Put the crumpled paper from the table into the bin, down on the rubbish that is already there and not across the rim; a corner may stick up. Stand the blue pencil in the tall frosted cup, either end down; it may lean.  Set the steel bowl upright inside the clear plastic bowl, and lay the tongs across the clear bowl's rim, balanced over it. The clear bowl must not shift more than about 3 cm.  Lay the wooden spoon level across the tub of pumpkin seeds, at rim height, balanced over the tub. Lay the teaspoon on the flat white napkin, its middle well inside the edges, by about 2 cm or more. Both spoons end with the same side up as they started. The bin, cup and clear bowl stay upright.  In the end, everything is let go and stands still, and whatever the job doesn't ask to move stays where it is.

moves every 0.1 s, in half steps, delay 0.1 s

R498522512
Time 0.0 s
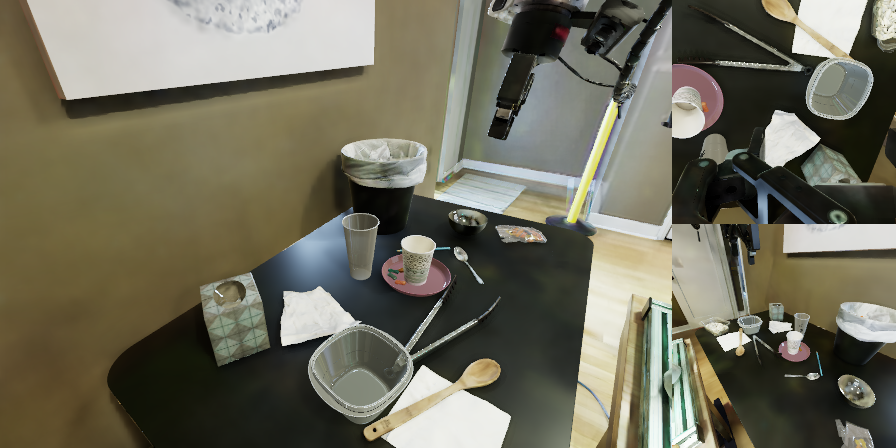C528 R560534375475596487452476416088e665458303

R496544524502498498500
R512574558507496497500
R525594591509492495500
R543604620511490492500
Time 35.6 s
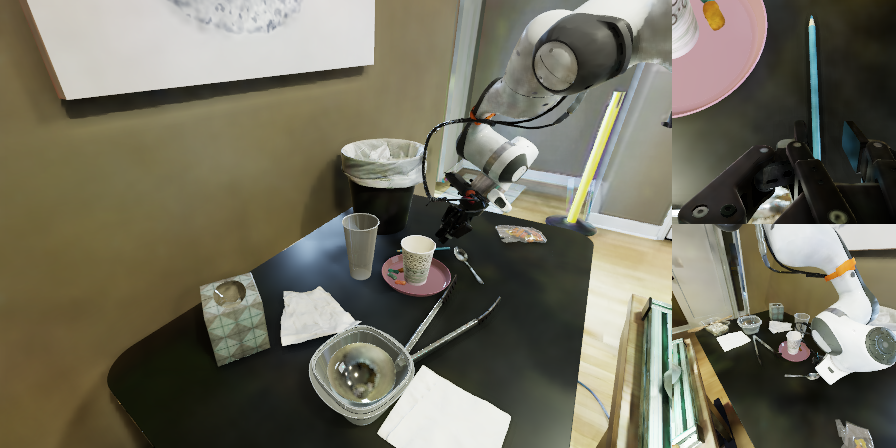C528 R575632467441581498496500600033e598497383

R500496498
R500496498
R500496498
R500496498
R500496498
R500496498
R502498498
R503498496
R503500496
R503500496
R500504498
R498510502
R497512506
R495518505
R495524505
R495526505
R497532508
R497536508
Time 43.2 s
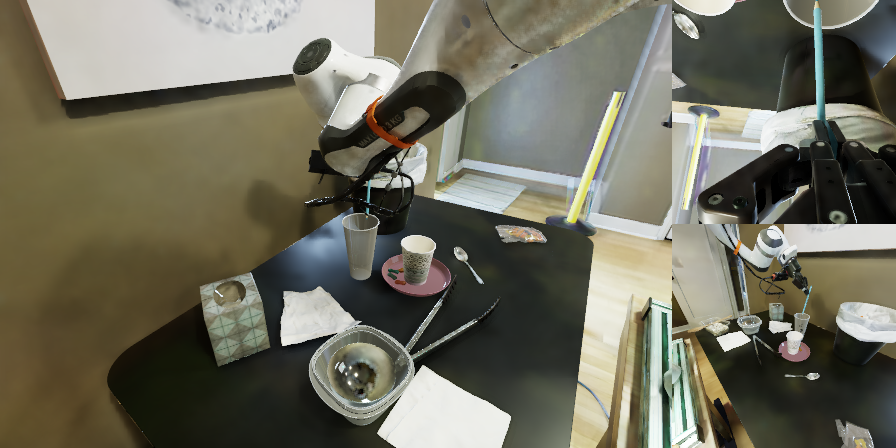C528 R518563441531571563410501544006e569487309

R473478504506500499495
R479486503
R488494502
R493500503
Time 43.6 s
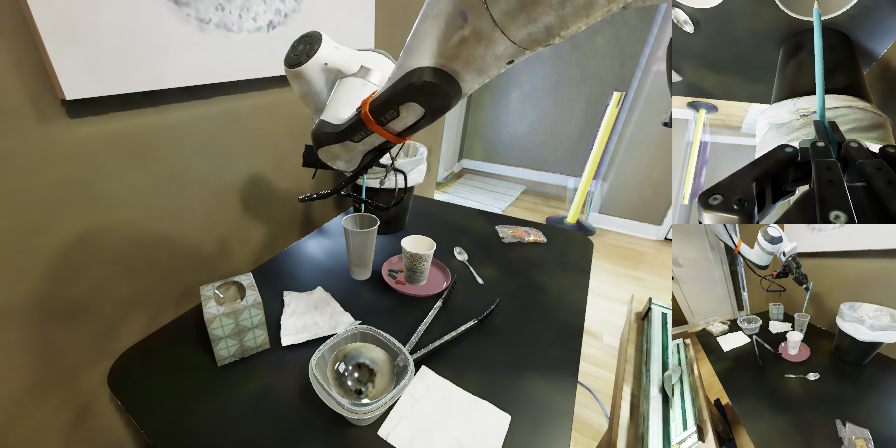C528 R515560441531570564410500544006e569487309

hold
hold
hold
hold
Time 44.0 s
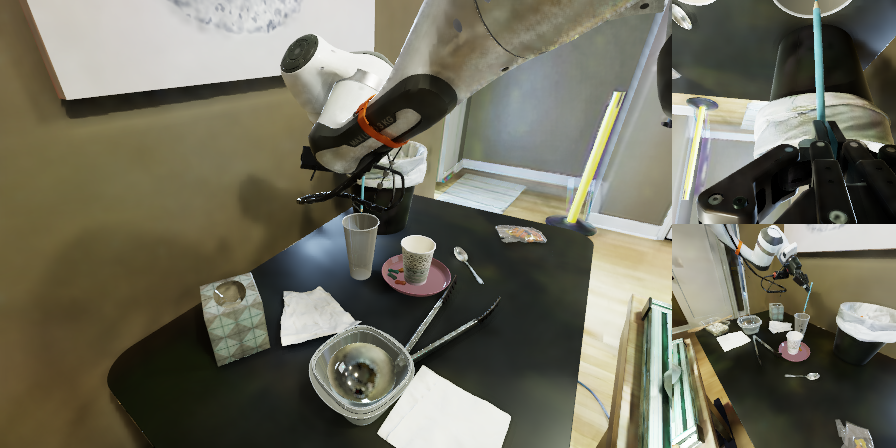C528 R514560442532569565410500544006e568488309

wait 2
R496522499
R491544503
R491570505
R491586509
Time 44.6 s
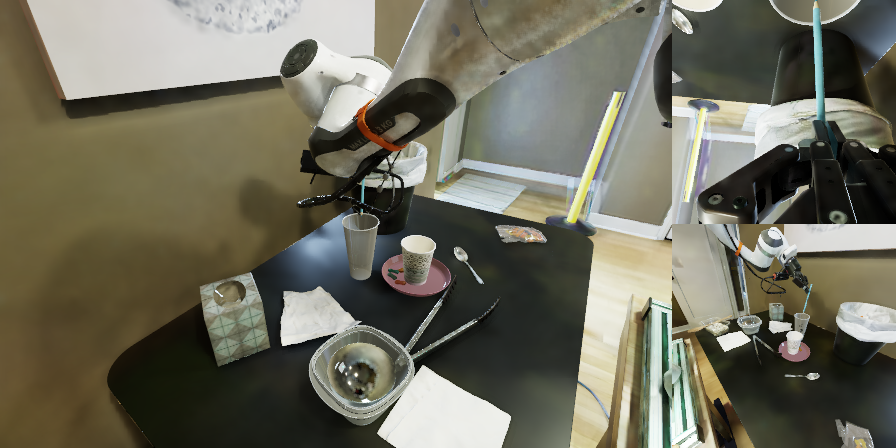C528 R514563441533570564410501544006e567489310

R491594509
R491598509
R491600507
R493600507
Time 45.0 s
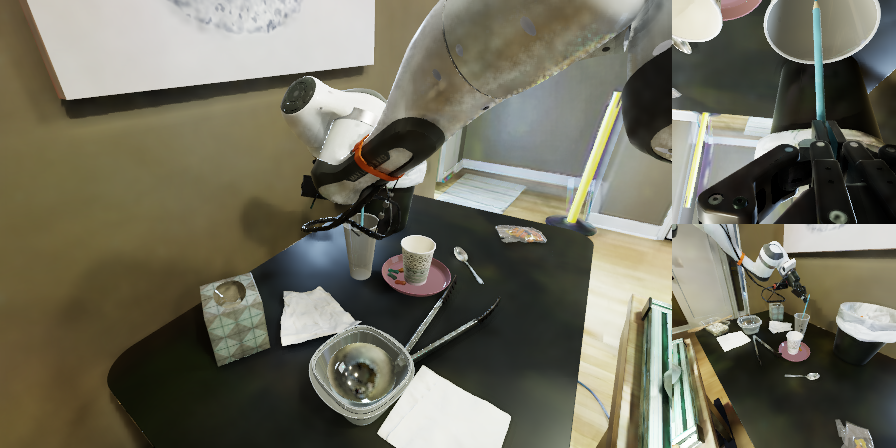C528 R514577441534570564411502545006e564494311

R493598507
R495598507
R495590507
R495582507
